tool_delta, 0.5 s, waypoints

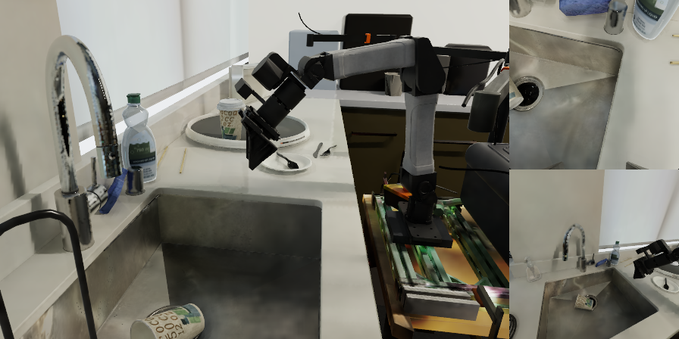R -2 312 868, -67 73 -8, -11 1 99, 66. Camera 403, 0 36 93, 100 -1 0

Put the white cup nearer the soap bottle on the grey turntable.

R520430556521505477499
